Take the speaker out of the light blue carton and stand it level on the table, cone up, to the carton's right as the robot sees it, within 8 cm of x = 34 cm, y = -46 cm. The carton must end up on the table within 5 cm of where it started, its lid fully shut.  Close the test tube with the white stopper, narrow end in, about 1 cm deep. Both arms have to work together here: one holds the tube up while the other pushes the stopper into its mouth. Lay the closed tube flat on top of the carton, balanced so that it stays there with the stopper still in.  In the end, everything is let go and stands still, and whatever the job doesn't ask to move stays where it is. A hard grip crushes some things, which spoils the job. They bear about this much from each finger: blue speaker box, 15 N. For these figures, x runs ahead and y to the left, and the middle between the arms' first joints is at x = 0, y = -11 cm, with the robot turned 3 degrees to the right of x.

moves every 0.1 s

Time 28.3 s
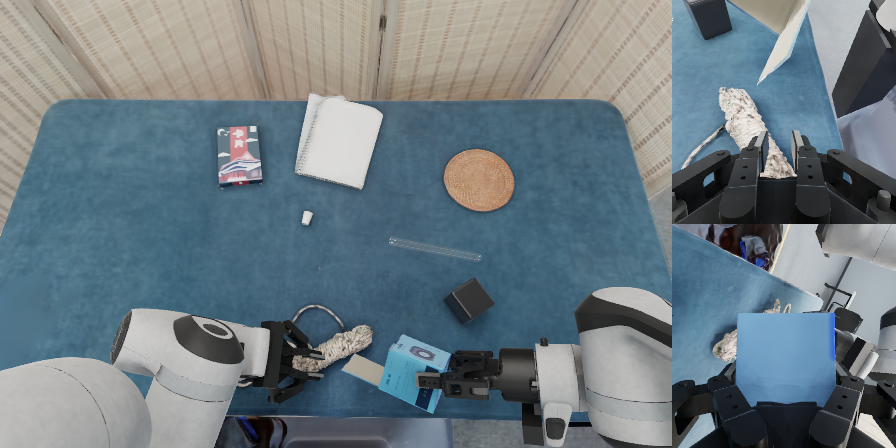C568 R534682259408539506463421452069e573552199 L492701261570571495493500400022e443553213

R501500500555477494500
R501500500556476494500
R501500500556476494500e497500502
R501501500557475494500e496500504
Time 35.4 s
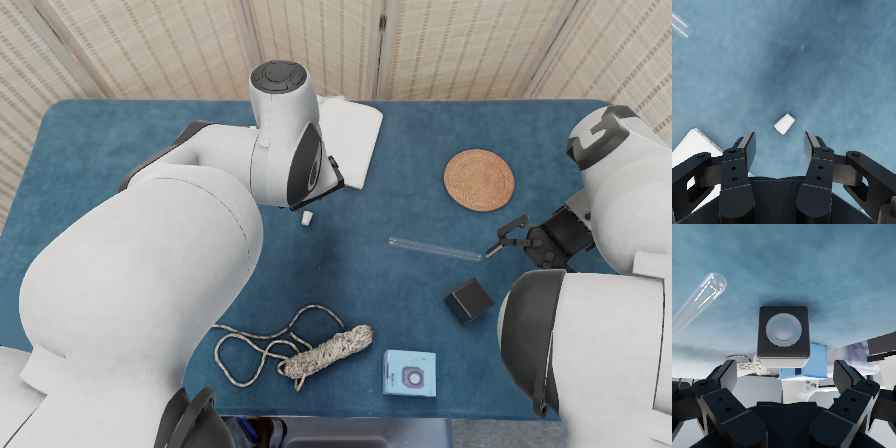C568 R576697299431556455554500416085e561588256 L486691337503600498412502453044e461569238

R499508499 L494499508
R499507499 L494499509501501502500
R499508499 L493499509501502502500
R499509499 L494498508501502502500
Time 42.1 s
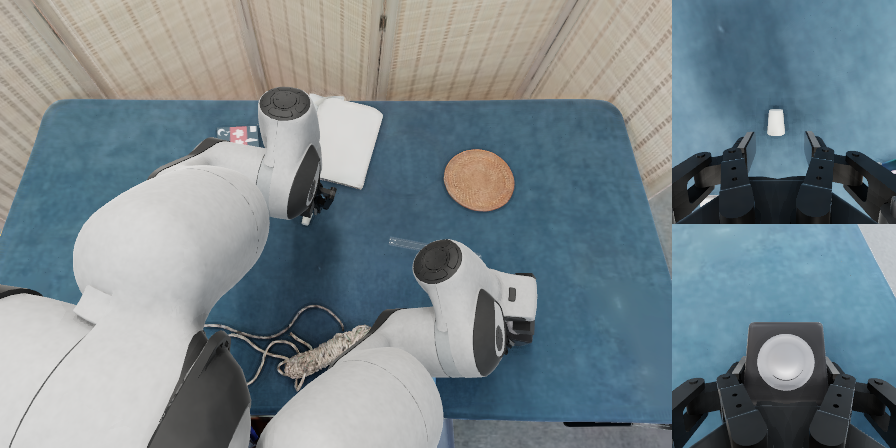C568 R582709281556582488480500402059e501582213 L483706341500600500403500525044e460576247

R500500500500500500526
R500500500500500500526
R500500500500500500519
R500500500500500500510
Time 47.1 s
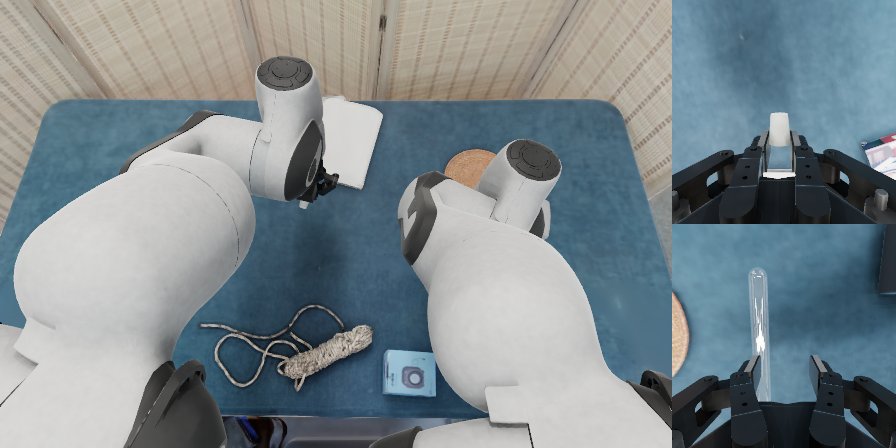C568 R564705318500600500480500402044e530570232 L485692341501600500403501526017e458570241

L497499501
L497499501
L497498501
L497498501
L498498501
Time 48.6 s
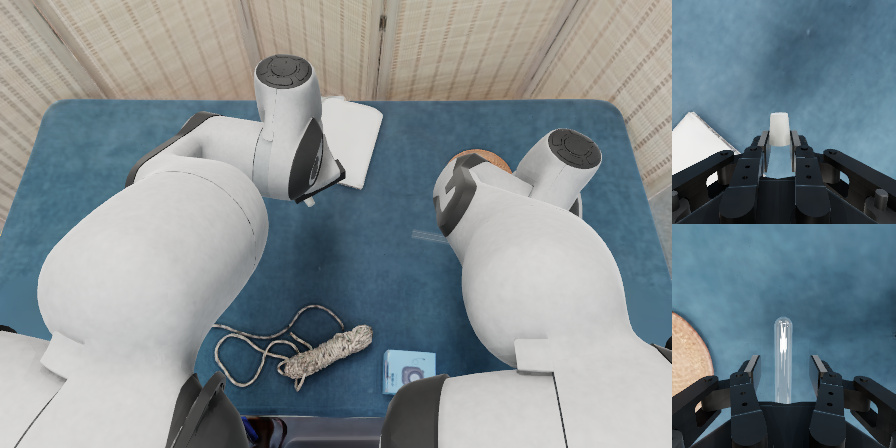C568 R577708322500600499481499402044e535574239 L485691341500600499416499446017e462571240

R499527502 L504503492497489501490
R500514503 L505504489495490502490
R501509501e505503505 L504504487494487502490
R500506500501500500460e504501502 L506504485494486503490
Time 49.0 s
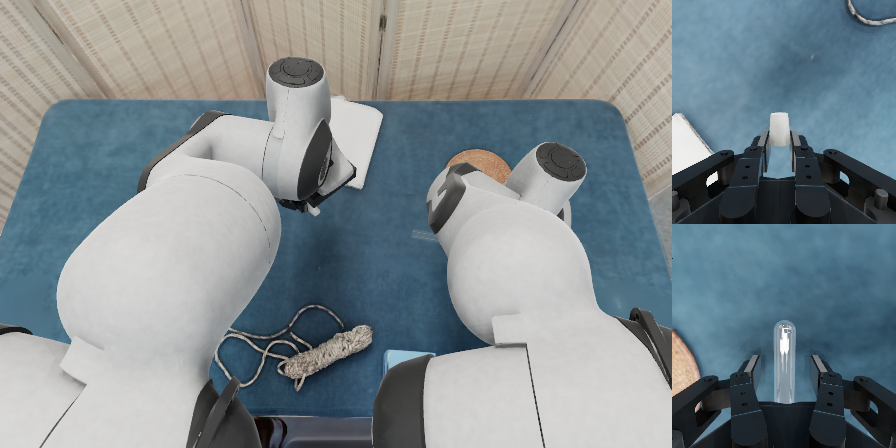C568 R577715322500600499481499402042e534578243 L486693335497600491427492432017e464571239

R500502500501500500460 L506504485494486502490
R500499500500500500460 L506504485494486502490
R500499500500500500469 L506504485494485502490
R500501499500500500479 L506504486494485503490
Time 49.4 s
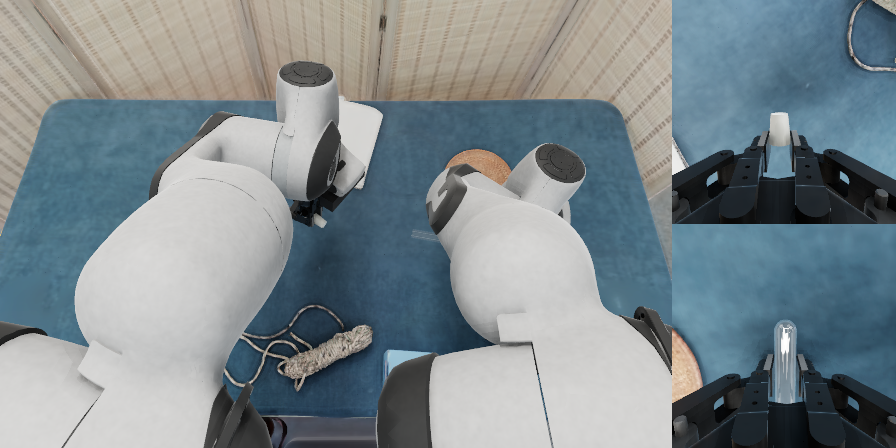C568 R577715322500600500481500402018e535577243 L489694329497598482444483419017e466572239

R500501499500500500482 L507504484493486503490
R500488499500500500482 L506504486494486502490
R500476499500500500482 L506504486494486502490
R494464496 L505504486494487502490
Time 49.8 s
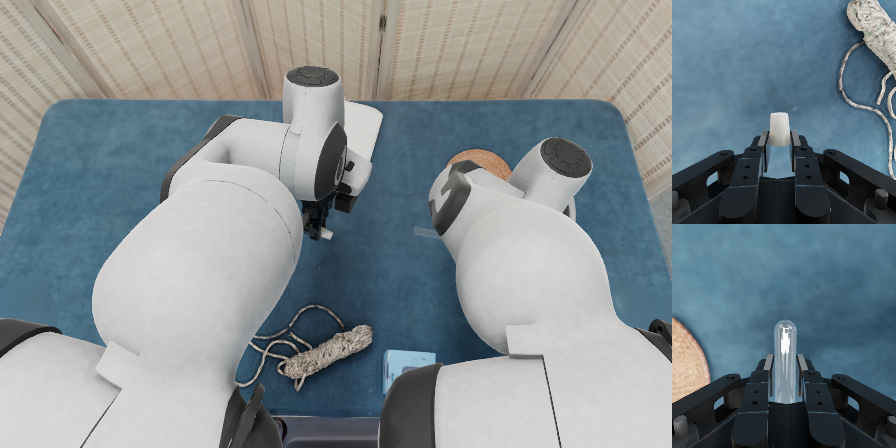C568 R576709322500600500481500402018e535574240 L491695322498596472463473411017e467573239

R489464493 L506504486494488502490
R490475492 L505503492497491501490
R482487489499498499490 L504502492497492501490
R475494484 L504503490496490501490
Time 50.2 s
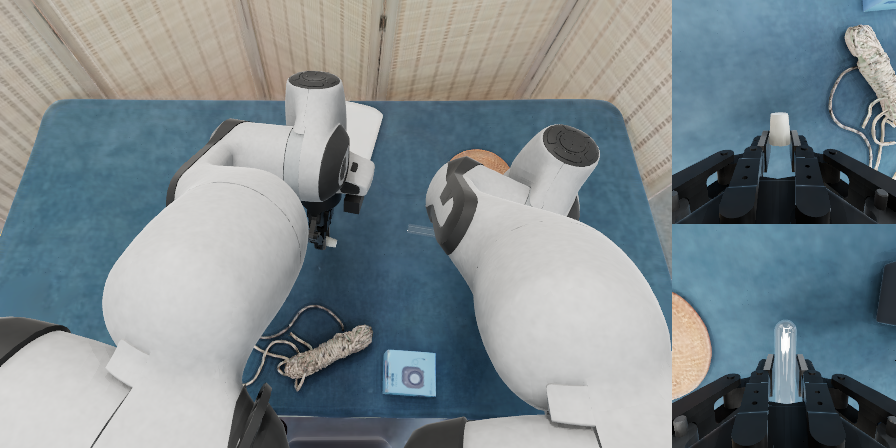C568 R570700318500600499482499402018e536567231 L493696317500594466478467408017e468574240

R472496483500498499490 L504503489496491501490
R473495484501497499490e505486479 L507503493497494501490
R478496485e508487483 L511502493498495501490
R478496486500499500490 L512502494498496500490e499502502
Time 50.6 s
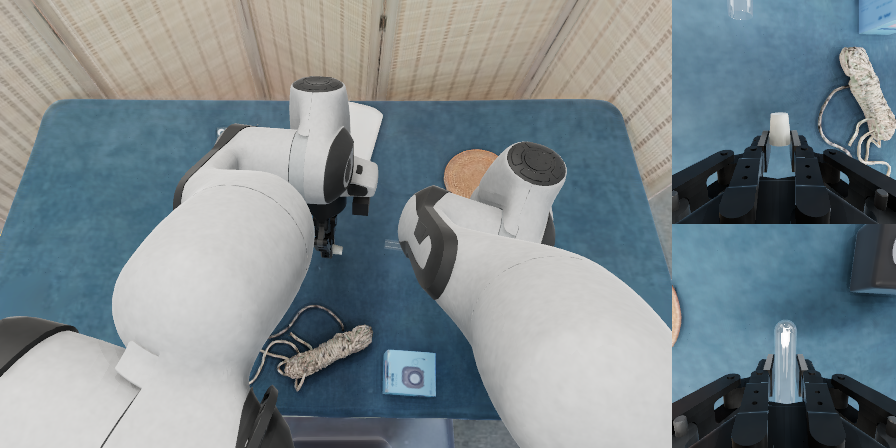C568 R559698312500600499485499401018e537563224 L497697314502593462487463408017e469574240

R486498492 L508502497e498501503
R490499494500499500490 L506501500
R491498494 L508500500
R489497493 L511500498
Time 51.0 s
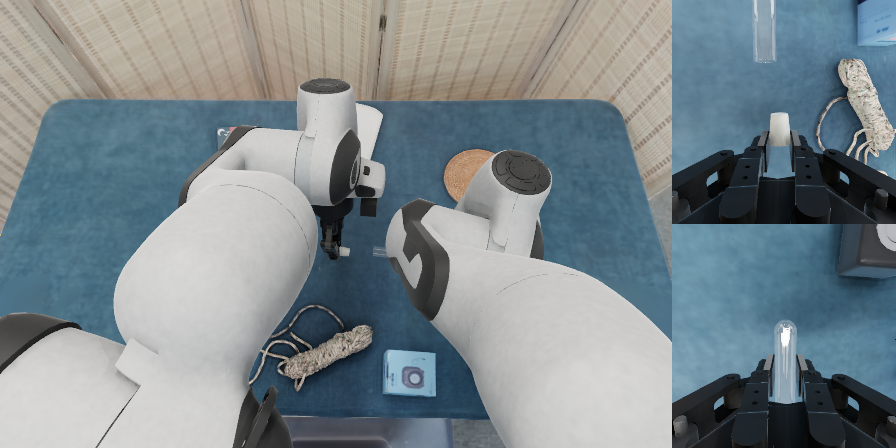C568 R554698308500600499487499401018e538561221 L500697313503592462488462408017e469574240

R491498495501499499490 L509501499
R494498496 L506501501
R496499497 L504501500
R498498499 L506501499
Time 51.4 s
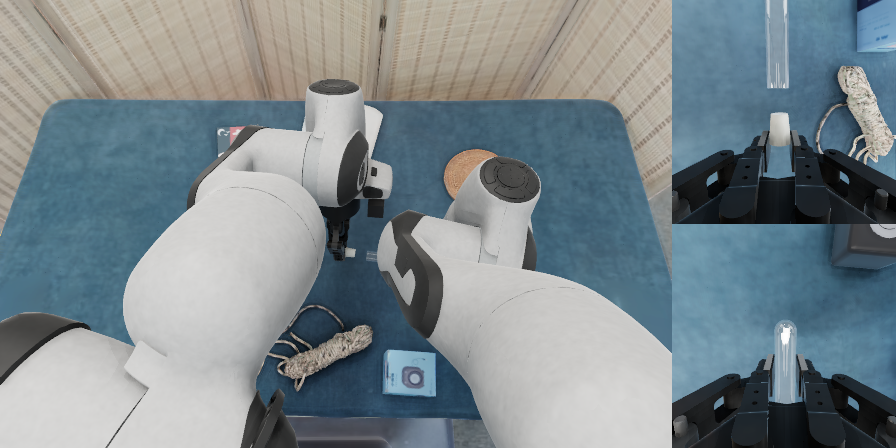C568 R552698307500600500488500401018e538560219 L502697313503592462488462408017e470575240

L507501499
L509501500
L506501500
L503501500
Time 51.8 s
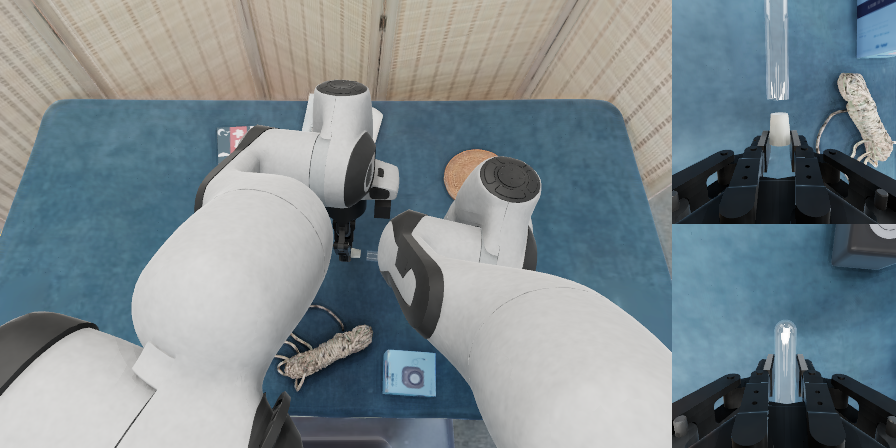C568 R552697307501600500488500401018e538560218 L505697313503592462488463408017e470575240

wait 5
L502502500
L504503500
L505502500
L505501500
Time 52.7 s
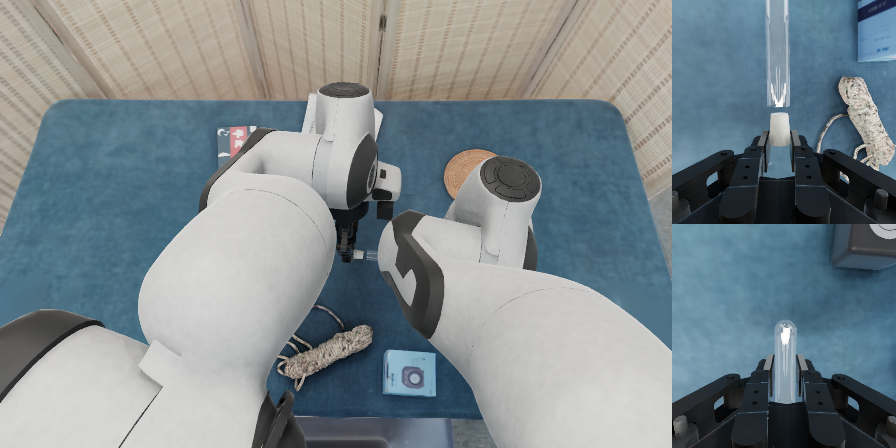C568 R552697307501600500488500401018e538560218 L506698312503592462487462408017e471576240

L504500500
L504500500
L505500500
L506500500
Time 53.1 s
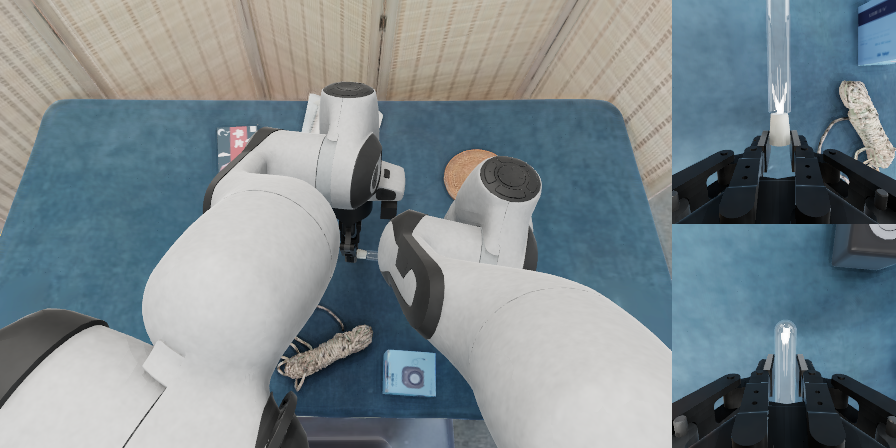C568 R552697307501600500487500401018e538560218 L508698312503592462487462408017e471576240

L507500499
L508500499
L509500499
L510500498
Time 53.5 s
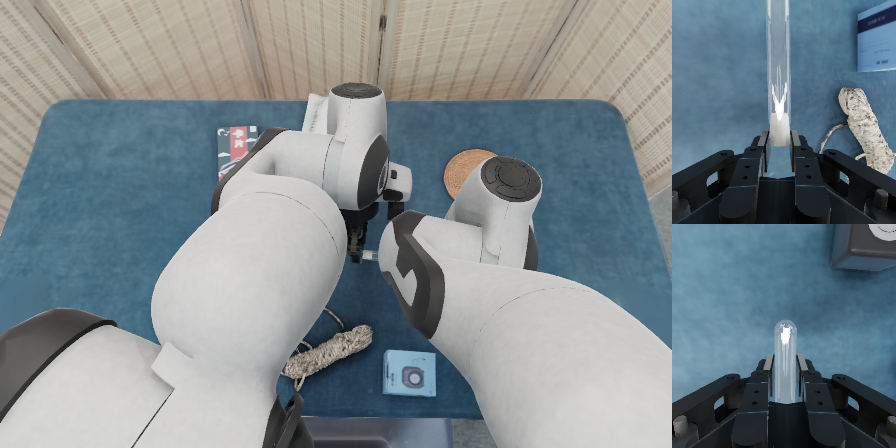C568 R552697307501600500487500401018e538560218 L510698312503592462487462408017e472577240

L508500499
R498500500 L506500499
R497500500 L506500499
R497500500 L503500499
R497500500 L500500500
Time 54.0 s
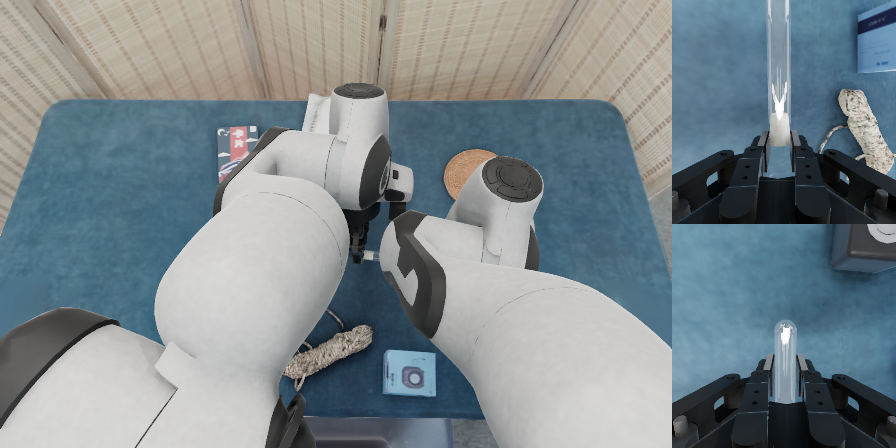C568 R552697307501600500487500401018e538560218 L510698312503592462487462408017e472577240

R497500500 L498500500
hold
hold
L503500500
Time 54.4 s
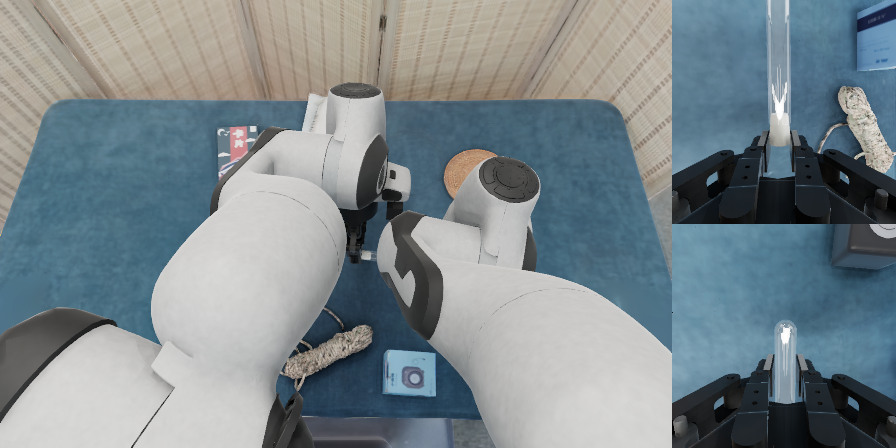C568 R551697307501600500487500401018e538560218 L510698312503592461488462408017e472577240

L502500500
hold
hold
hold
L501500500500499500530
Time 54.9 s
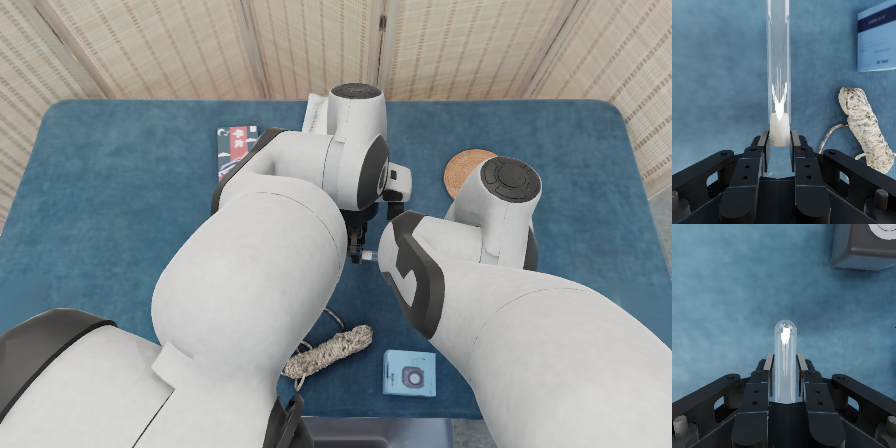C568 R552697307501600500487500401018e538560218 L510698312503592462488462408018e472576240

L501500500500499500530
L501500500500500500529
R503501501 L498500500500500501520
R504501501 L496500501500500501511
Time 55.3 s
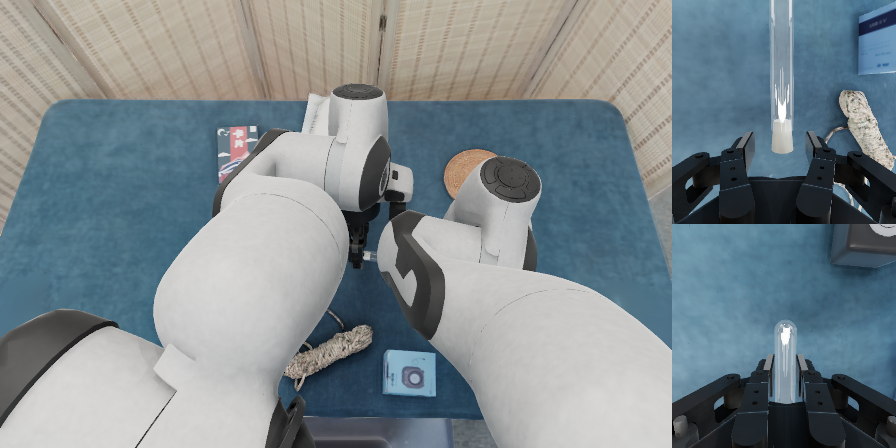C568 R551697307500600500488500401018e538560218 L510698312503592462488463408047e472576240

R503501501 L498500500
hold
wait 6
L494487506
L488475512
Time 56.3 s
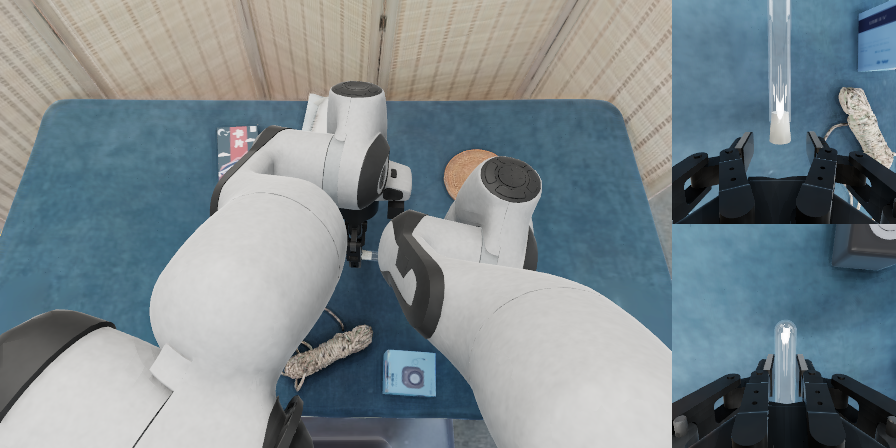C568 R552697307501600500488500401018e538560218 L509695313503593462488463408048e472576240

L488474512
L481482510
L476490509
L472487510
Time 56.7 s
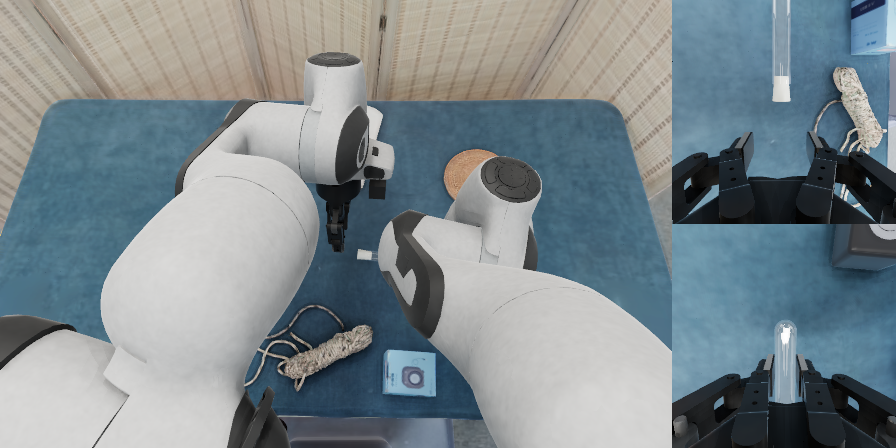C568 R552697307501600500488500401018e539559218 L500688318503593462489463408048e468573240

R498498491500496500490 L470484510
R497497481500492500490 L470487508
R497495476500492501490 L472490508
R497494471500490501490 L473489508
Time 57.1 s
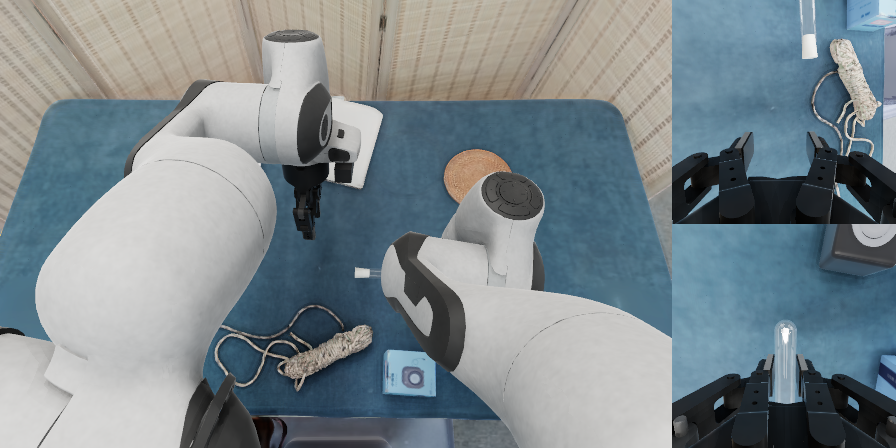C568 R551696300500600500499500400018e546556213 L488682321503593462489463408048e463571240

R497493467500487500490 L474488508
R495494466500488500490 L476490508
R496495466500489501490 L487495504
R500494468500488500490 L498499501
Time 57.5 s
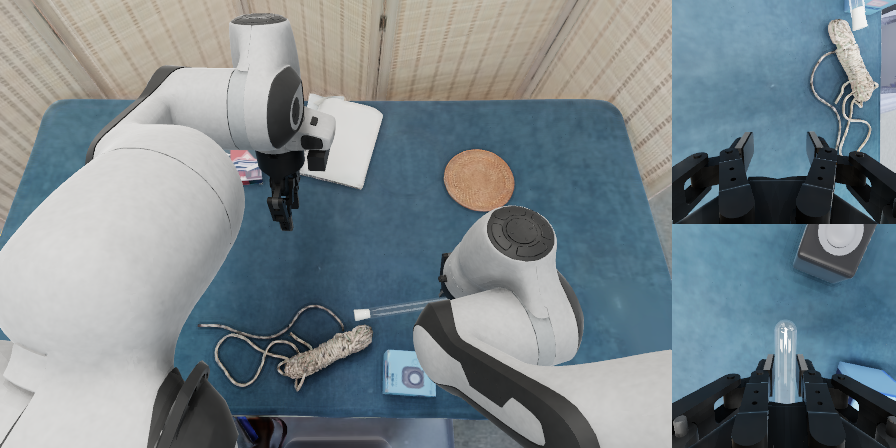C568 R550694287500600500518500402018e569553204 L480679323503592462488463408048e460570240

R497494467500488500490 L503500499
R495495466501488500490
R495495465500487499490
R496495469500489500490
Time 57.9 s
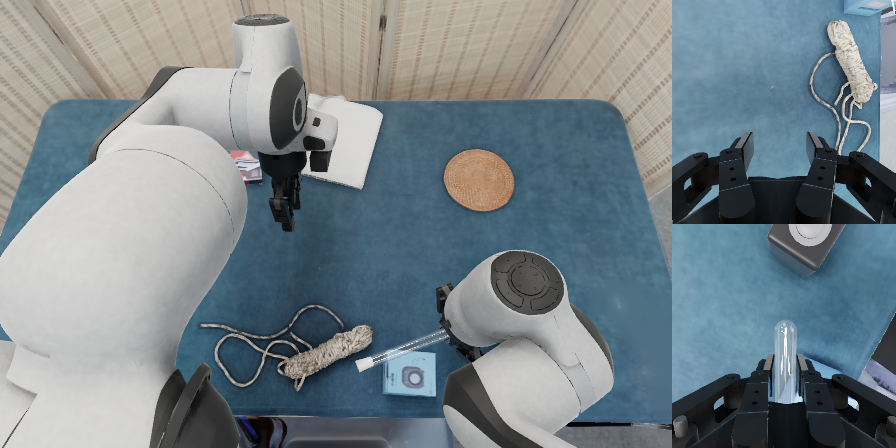C568 R548692273500600500536500407018e585554193 L480679323503592462488463408048e460570240

R497500475500492500490
R498505478500492500490
R497512485500495500490
R498514495
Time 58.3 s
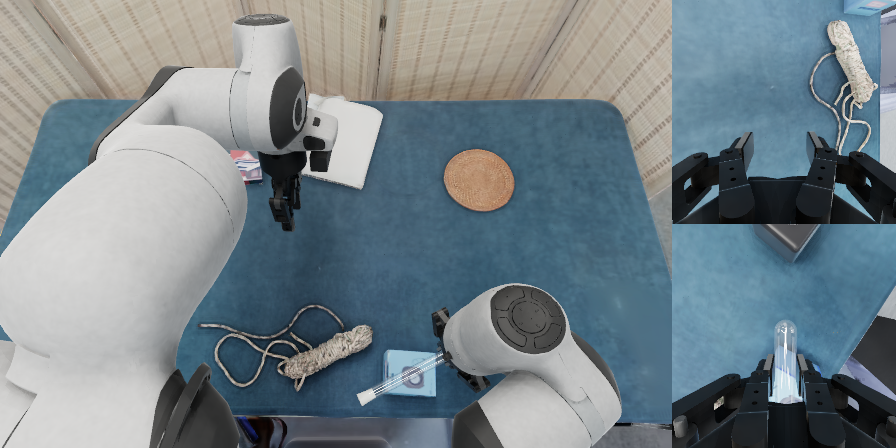C568 R548694266500600500544500410018e588555188 L480679323503592462488463408048e460570240

R501512501
R499509500
R497503500500500500524
R499502499500500500524
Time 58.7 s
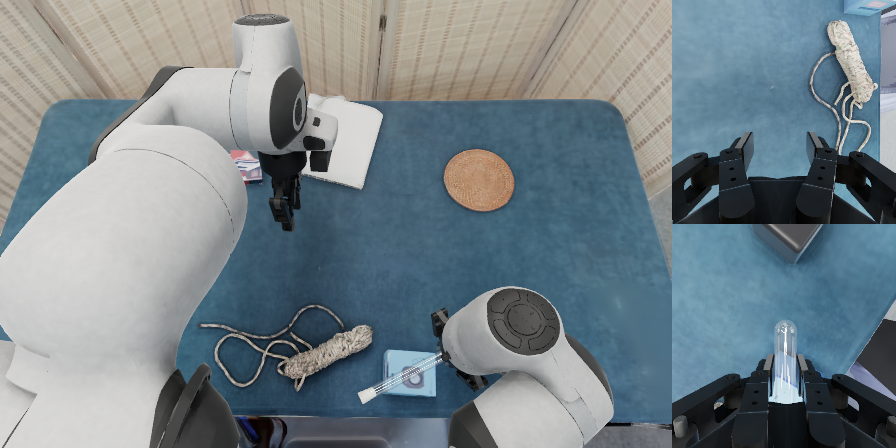C568 R548697266500600500544500410023e585554191 L480679323503592462488463408048e460570240

R499501499500500500524
R499500499500500500515
R499501499499500500506
hold
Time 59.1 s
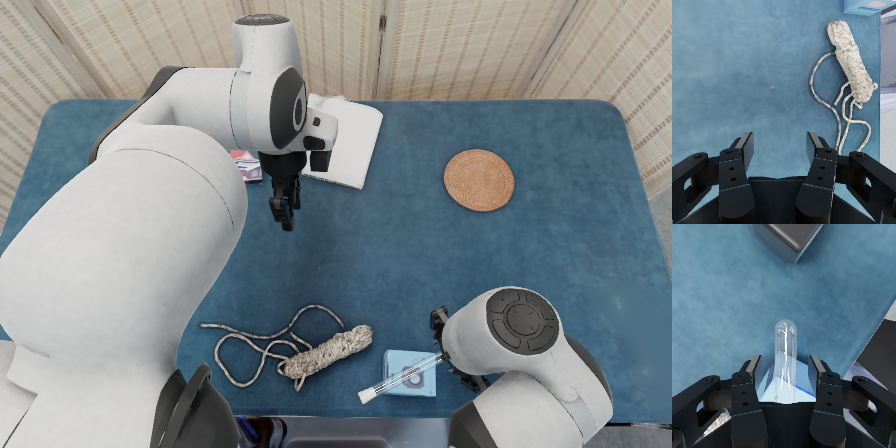C568 R548697266500600500544500410042e585554192 L480679323503592462488463408048e460570240

hold
hold
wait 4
R500490500
R500480500
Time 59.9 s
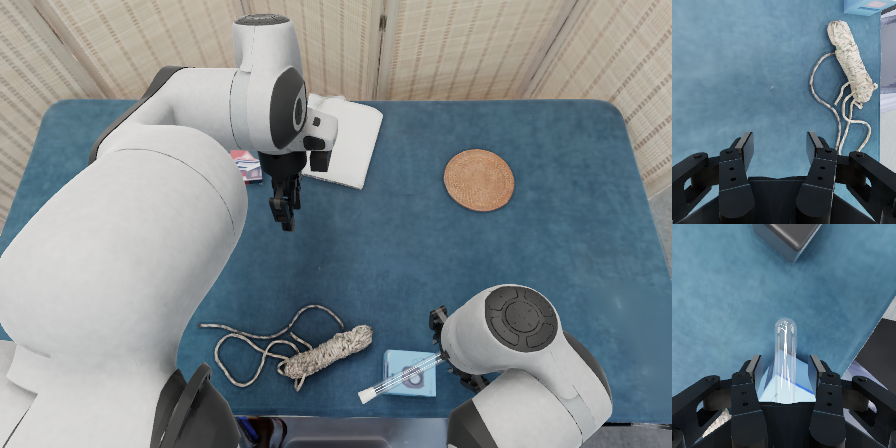C568 R547695266500600499544499410042e586555190 L480679323503592462488463408048e460570240

R500470500
R502472499
R501479499
R501483499e515509483
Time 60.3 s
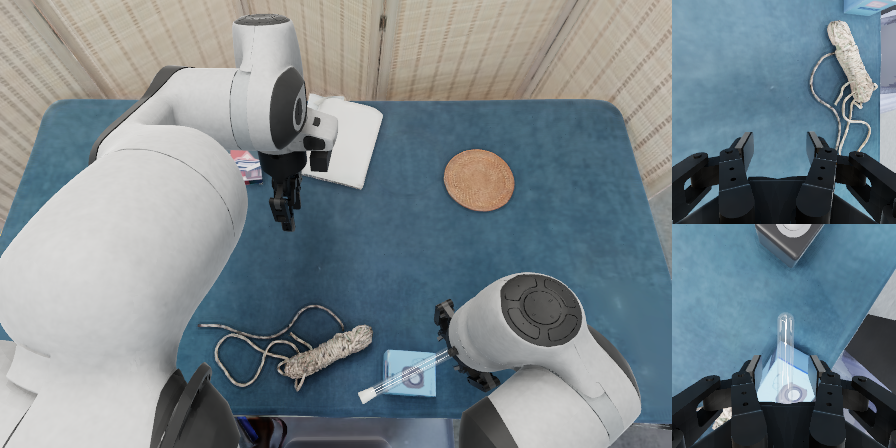C568 R548685266500600499544499410042e595559179 L480679323503592462488463408048e460570240

R501486499e514509486
R501487499
R500490500
R500492500
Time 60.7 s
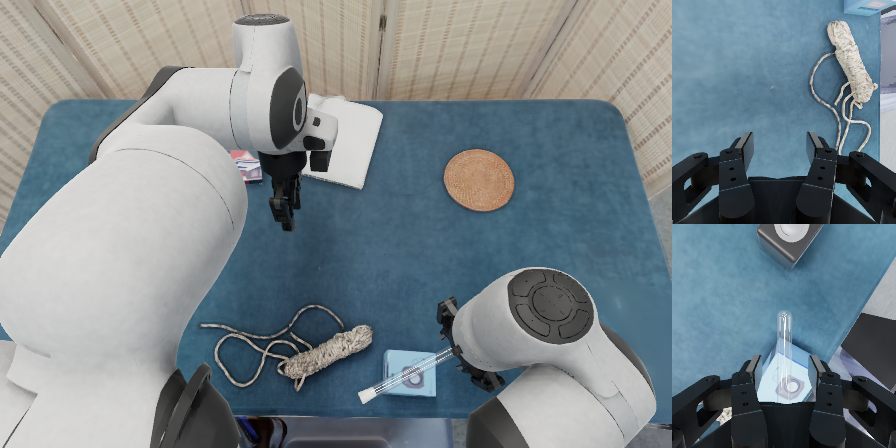C568 R548680266500600499544499410042e600561176 L480679323503592462488463408048e460570240

R501492500
R501492500
R501492500
R501494499
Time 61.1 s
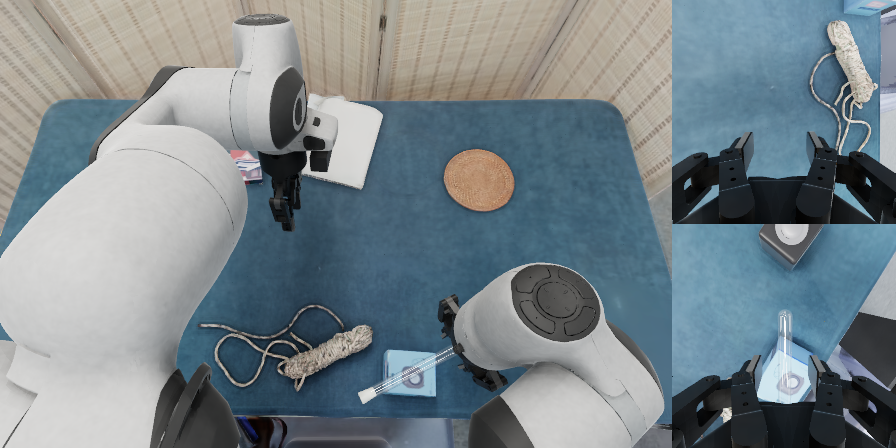C568 R548678266500600499544499410042e601562174 L480679323503592462488463408048e460570240

R501497499
hold
hold
hold
hold
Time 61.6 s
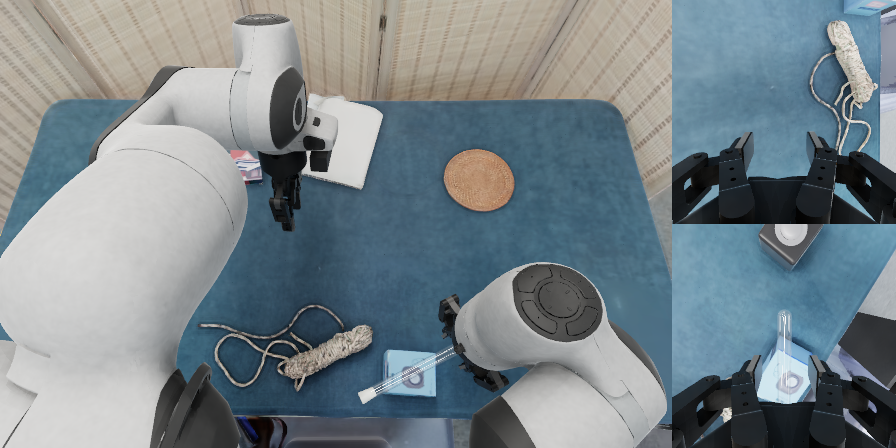C568 R548677266500600499544499410042e601562174 L480679323503592462488463408048e460570240

hold
hold
hold
hold
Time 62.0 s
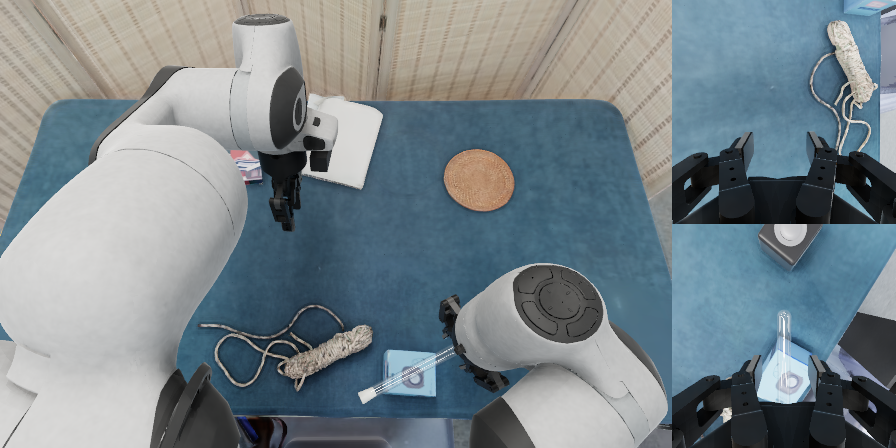C568 R548677266500600499544499410042e601562173 L480679323503592462488463408048e460570240

hold
hold
hold
hold
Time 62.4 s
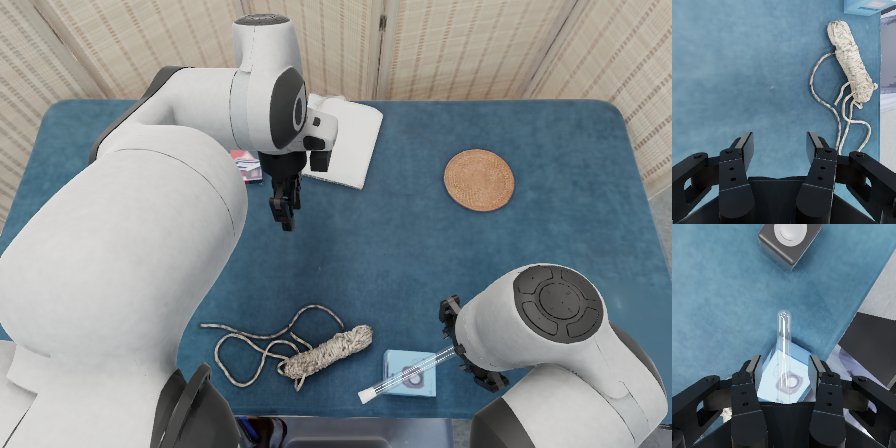C568 R548677266500600500544499410042e601562173 L480679323503592462488463408048e460570240

hold
hold
hold
hold
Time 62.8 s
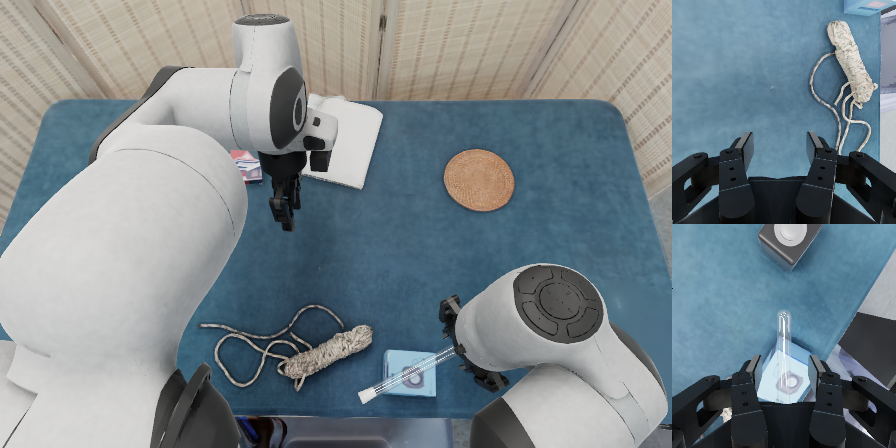C568 R548677266500600500544499410042e601562173 L480679323503592462488463408048e460570240

done
